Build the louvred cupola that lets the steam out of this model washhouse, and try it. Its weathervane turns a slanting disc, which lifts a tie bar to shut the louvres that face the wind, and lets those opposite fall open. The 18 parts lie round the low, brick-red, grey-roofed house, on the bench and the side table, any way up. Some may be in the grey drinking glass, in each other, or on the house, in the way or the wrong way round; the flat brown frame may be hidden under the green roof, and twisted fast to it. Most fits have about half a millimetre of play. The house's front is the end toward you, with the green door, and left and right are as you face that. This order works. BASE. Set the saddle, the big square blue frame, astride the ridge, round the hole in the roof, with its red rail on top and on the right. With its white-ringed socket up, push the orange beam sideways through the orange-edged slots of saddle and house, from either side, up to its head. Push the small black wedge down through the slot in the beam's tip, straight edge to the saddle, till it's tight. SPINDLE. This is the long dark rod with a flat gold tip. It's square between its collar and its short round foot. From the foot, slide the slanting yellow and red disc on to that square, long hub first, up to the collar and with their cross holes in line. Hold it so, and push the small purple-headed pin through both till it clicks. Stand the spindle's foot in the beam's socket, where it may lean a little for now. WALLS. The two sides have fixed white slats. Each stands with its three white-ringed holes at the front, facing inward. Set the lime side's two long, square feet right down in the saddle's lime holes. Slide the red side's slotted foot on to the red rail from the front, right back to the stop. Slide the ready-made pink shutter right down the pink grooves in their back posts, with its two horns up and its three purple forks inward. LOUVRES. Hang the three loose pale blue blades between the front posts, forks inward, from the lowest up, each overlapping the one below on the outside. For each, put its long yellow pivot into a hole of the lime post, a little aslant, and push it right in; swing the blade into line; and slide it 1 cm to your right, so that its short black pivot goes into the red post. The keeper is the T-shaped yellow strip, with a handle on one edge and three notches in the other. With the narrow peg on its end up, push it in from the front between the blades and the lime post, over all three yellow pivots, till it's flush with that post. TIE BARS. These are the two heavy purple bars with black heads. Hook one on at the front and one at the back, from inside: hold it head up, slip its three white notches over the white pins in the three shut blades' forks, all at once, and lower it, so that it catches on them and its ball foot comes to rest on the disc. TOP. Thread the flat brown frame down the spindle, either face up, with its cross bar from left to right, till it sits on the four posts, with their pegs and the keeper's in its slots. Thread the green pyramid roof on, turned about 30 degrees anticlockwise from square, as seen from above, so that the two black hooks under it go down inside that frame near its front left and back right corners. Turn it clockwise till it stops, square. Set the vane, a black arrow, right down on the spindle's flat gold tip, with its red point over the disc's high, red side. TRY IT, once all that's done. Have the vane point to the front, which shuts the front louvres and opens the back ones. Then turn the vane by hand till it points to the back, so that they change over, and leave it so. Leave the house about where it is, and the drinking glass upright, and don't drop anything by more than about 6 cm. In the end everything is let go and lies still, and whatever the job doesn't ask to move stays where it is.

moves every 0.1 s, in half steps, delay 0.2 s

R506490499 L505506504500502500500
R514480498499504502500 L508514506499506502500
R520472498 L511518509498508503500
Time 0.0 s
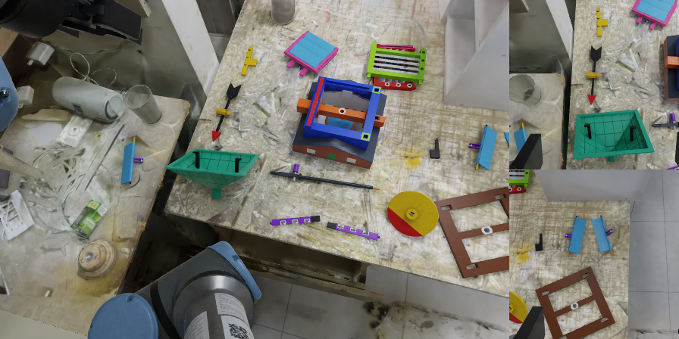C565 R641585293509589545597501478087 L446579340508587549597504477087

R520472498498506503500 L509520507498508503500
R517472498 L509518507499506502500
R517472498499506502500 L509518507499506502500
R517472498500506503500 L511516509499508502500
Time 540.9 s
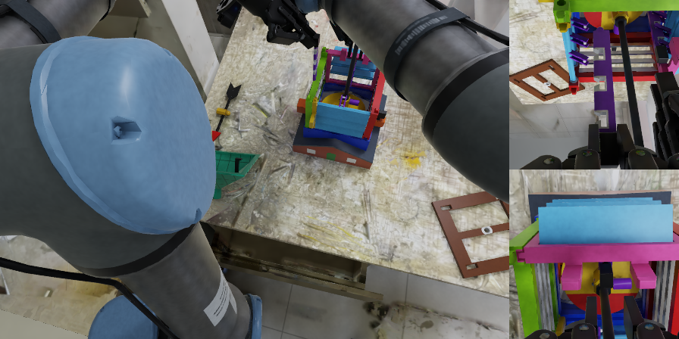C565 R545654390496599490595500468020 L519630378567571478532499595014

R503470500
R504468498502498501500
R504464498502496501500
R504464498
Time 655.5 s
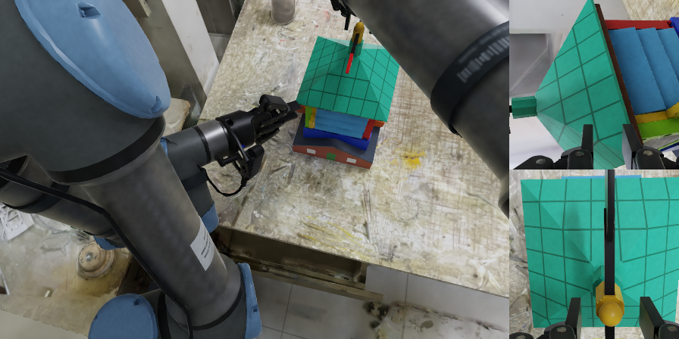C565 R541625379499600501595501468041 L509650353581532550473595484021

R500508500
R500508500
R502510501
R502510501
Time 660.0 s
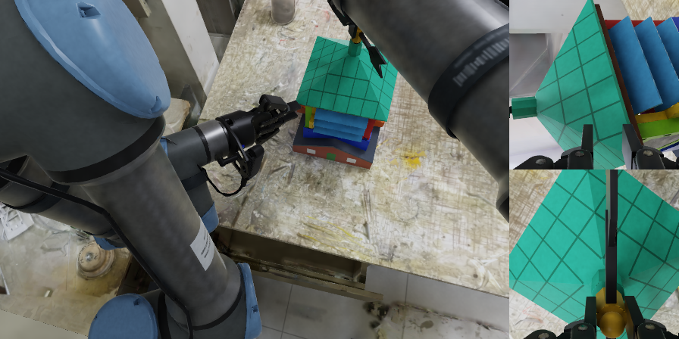C565 R541628379500600501401500483020 L509650353581532550473595484021

R501502498497562500490
R501502498498546499490
R500502500498534499490
R500502500500518500490
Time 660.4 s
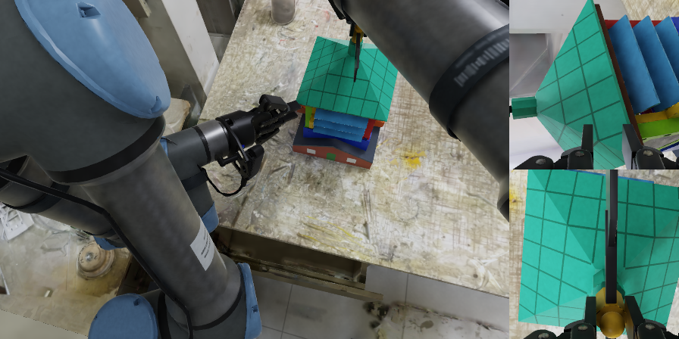C565 R541628379499600500403500524020 L509650353581532550473595484021

R501502498500506500490
R500502497
R501502498
hold
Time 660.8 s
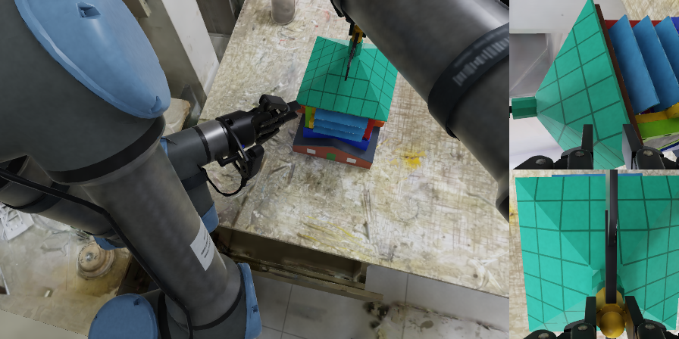C565 R541628379499600500405499531020 L509650353581532550473595484021

hold
R501502498498500499520
R501500498498500499520
R500500500498500499520
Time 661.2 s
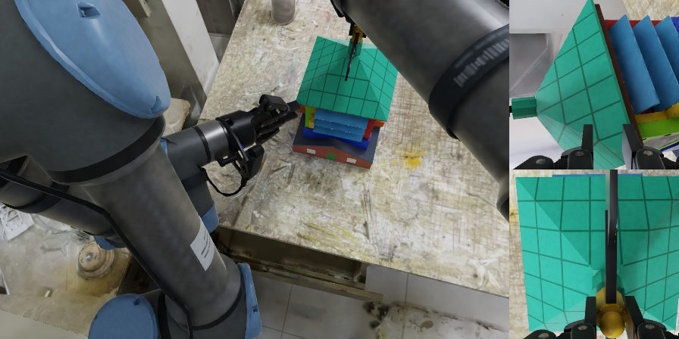C565 R541628379499600500405499531020 L509650353581532550473595484021

R499500502500500500513
hold
hold
hold
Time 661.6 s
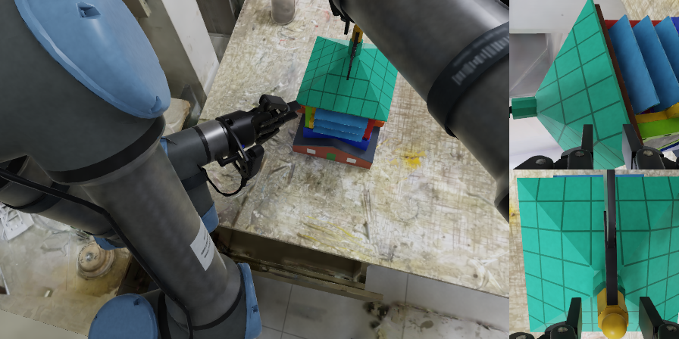C565 R541628379500600500405500531040 L509650353581532550473595484021

R500486497
R501470498
R500450500
R500440503
R504442508502496501500
R508448512502490501500
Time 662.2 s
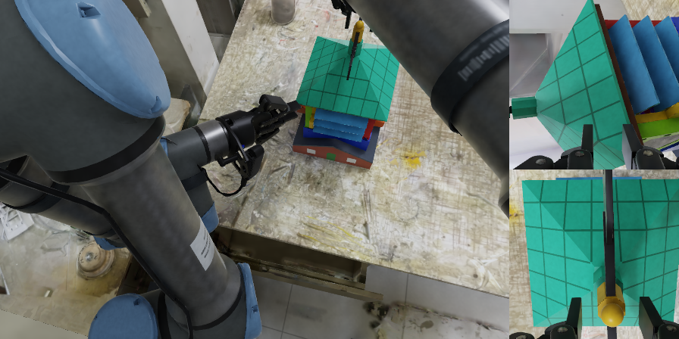C565 R541622379500600499405500531040 L509650353581532550473595484021

R515468520502480501500
R518484522500476503500
R518494525500476503500
R518494525500476503500
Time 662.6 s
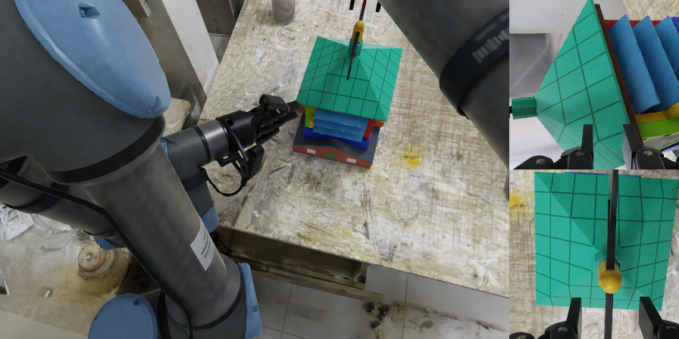C565 R543615382499600500402499521040 L509650353581532550473595484021

R520496526502474501500
R522498527502472504500
R515500517502482501500
R515500517500482503500
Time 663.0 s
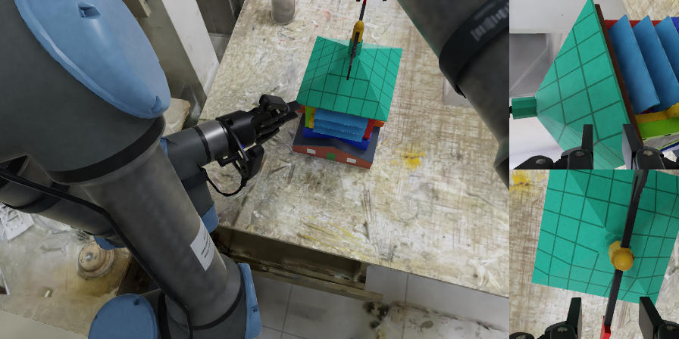C565 R547614387497600501400497505040 L509650353581532550473595484021

R515498520502478501500
R520496529500472503500
R513498518502482501500
R515498517500482503500
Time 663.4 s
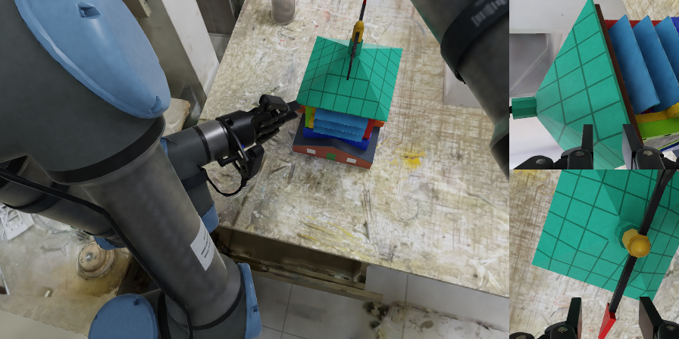C565 R549613390496600501401496491040 L509650353581532550473595484021

R516500518502480501500
R522496527500472503500
R513500518502482501500
R513502518500482503500
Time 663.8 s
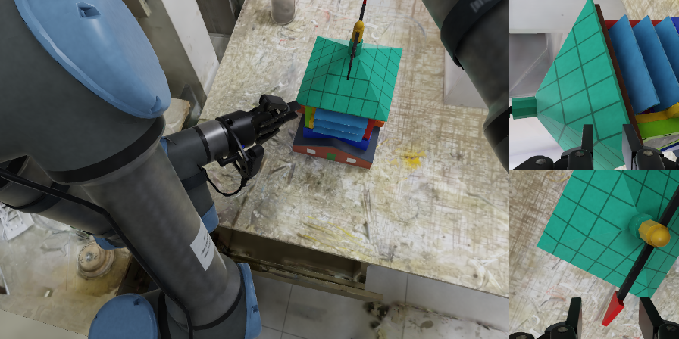C565 R552613394495600501403495477040 L509650353581532550473595484021

R515508520502480501500
R520508526500474503500
R515508517502482501500
R513510516500484503500
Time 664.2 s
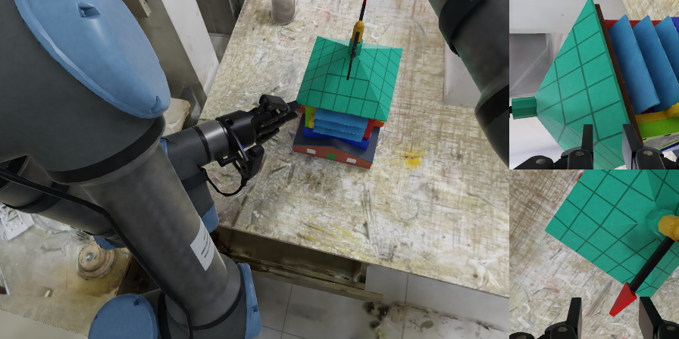C565 R554614397494600500407494464040 L509650353581532550473595484021

R515516517502484501500
R518520522500480503500
R517520521502480501500
R517520521500478503500
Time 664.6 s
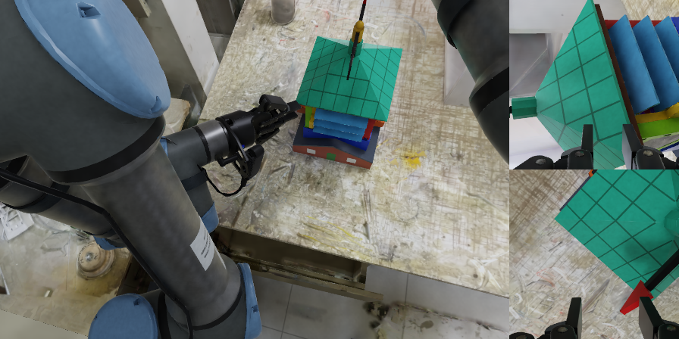C565 R557617400492600500411493454040 L509650353581532550473595484021

R515522520502478501500
R517522521500480503500
R515522520503480502500
R512514514502486501500
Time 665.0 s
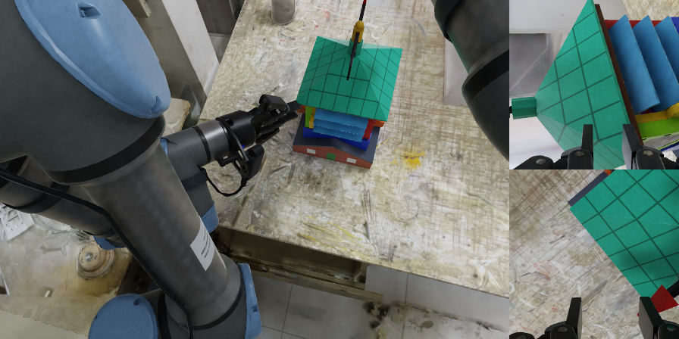C565 R559621404491600499419493442040 L509650353581532550473595484021

R512516514502486501500
R513520516499484502500
R518524519500480503500
R517522521500480503500
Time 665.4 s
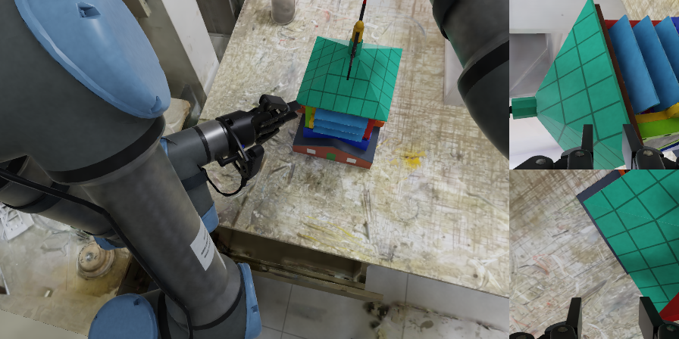C565 R561624407490600499425492434040 L509650353581532550473595484021

R512514514502488501500
R512514514502486501500
R513516513502484501500
R516520518502480501500
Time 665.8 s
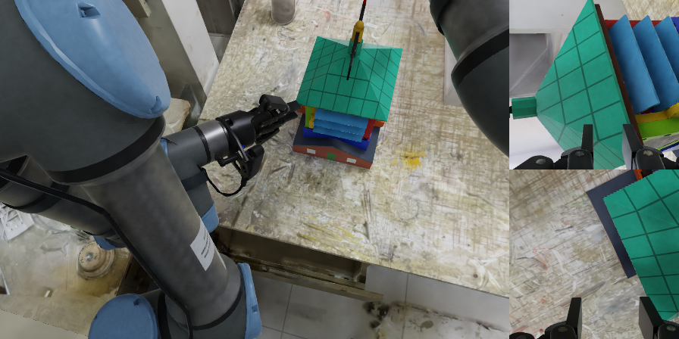C565 R563627409489599498432491427040 L509650353581532550473595484021

R515520517500484503500
R512516514500486503500
R512514514500488503500
R510514513500488500500
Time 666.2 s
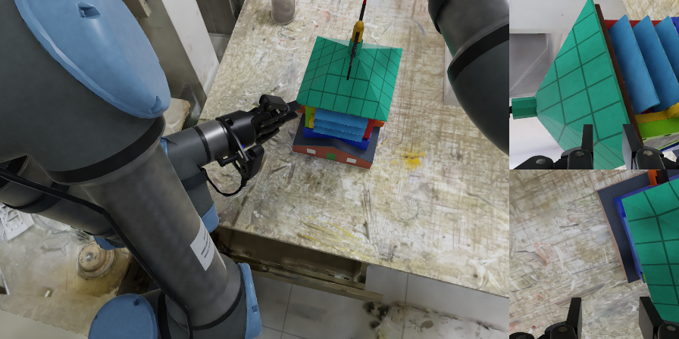C565 R566630412488599498441491420040 L509650353581532550473595484021

R511514512500488500500
R510512510500488500500
R511510509502490501500
R508510509502492501500
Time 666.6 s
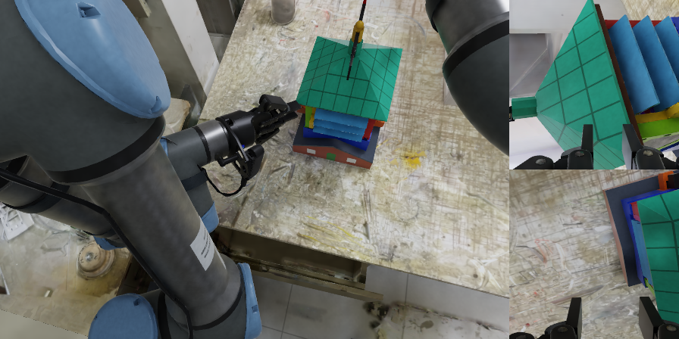C565 R567633414488599497448491415040 L509650353581532550473595484021

R508508509502494501500
R507510508500494500500
R508506506500494500500
R505506504
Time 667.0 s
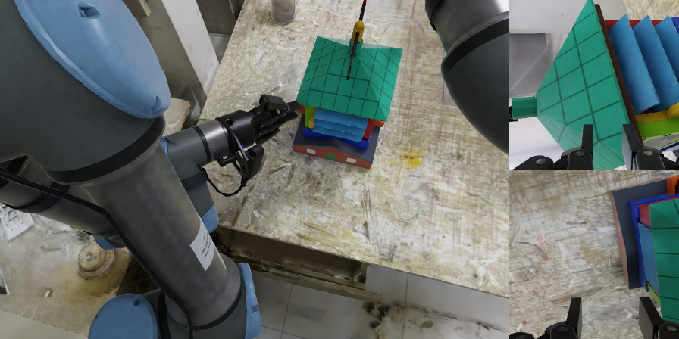C565 R568634416488599497452491413040 L509650353581532550473595484021

R506504505500496500500
R506506505500496500500
R506506505500494500500
R506506505
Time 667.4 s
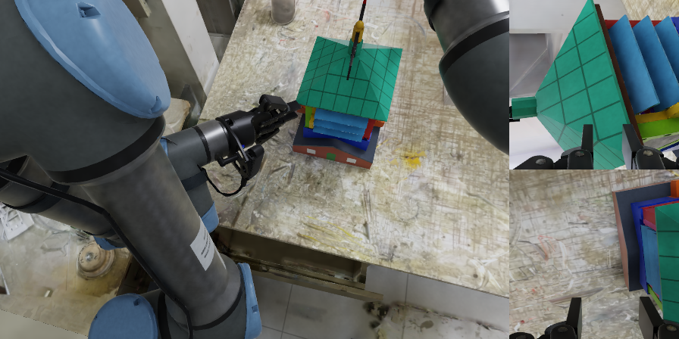C565 R569635417488599497455491411040 L509650353581532550473595484021

R505504504502496501500
R505504504
R505504504499496502500
R506500505
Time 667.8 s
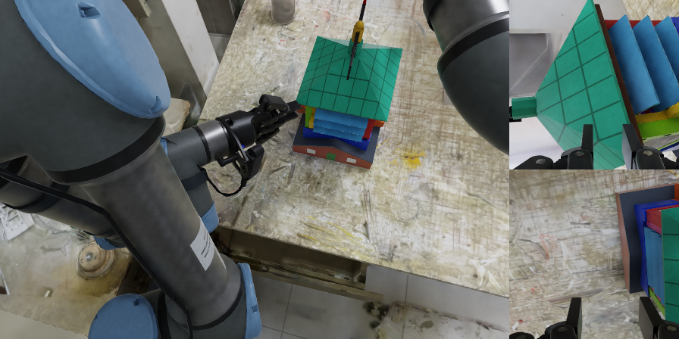C565 R569636417487599497457491410040 L509650353581532550473595484021

R506504505500496500500
R505506504
R505504504502496501500
R505502504
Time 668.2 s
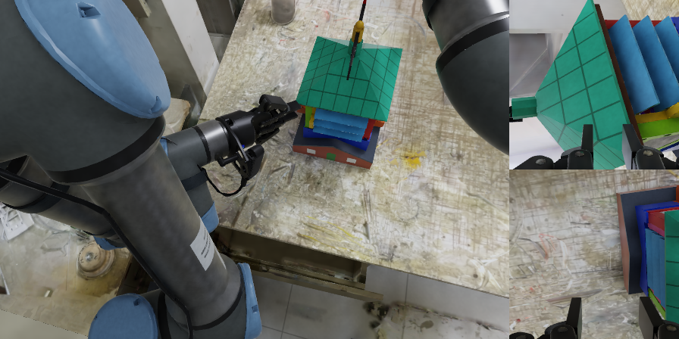C565 R570637418487599496459491409040 L509650353581532550473595484021

R505504504500496500500
R505504504
R503502502
hold
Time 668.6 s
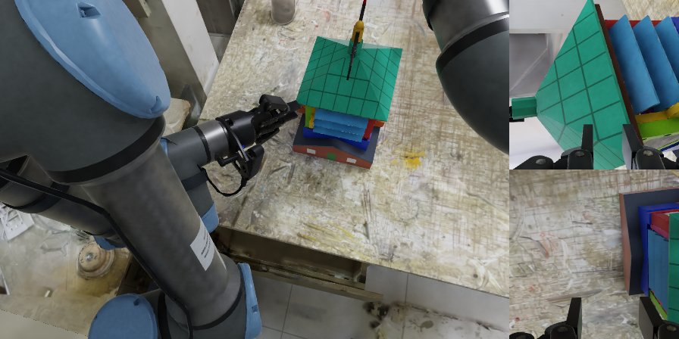C565 R570637418487599496461491408040 L509650353581532550473595484021

hold
hold
hold
hold
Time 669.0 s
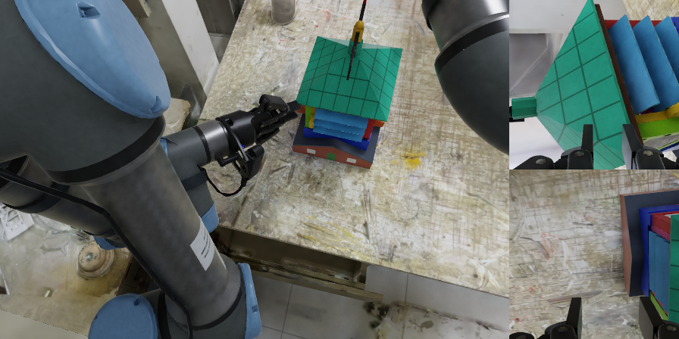C565 R570637419487599496461491408040 L509650353581532550473595484021

hold
hold
hold
hold
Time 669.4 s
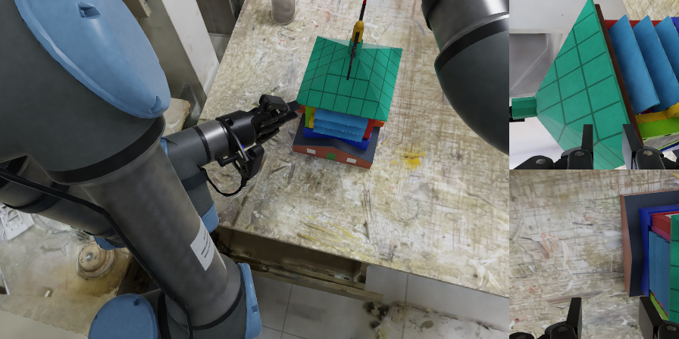C565 R570637419487599496461491408040 L509650353581532550473595484021

hold
hold
hold
hold
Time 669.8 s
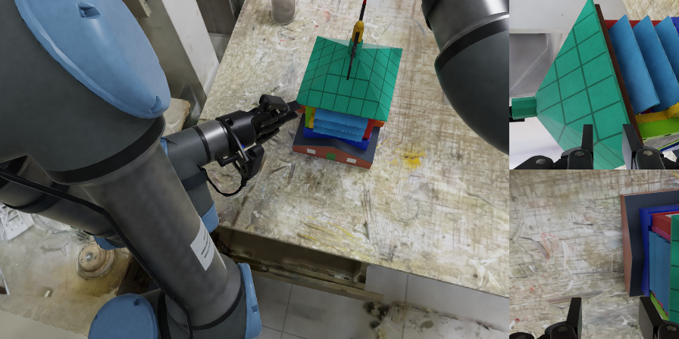C565 R570637419487599496461491408040 L509650353581532550473595484021

done
